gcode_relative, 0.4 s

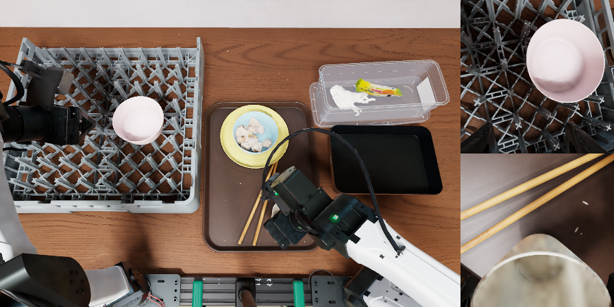R 168 -94 75, 18 17 -97, 68 -73 -1, 91. L 324 336 236, 42 -28 -86, -23 -95 20, 50. Camera 63 33 793, 33 0 -94, 1 -100 0

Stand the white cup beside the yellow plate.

T1 G91 G1 X0.0 Y0.0 Z0.0 A0.0 B0.0 C0.0 S65.0
T2 G91 G1 X-0.6 Y0.5 Z-0.8 A-0.1 B-0.1 C-0.2 S49.6
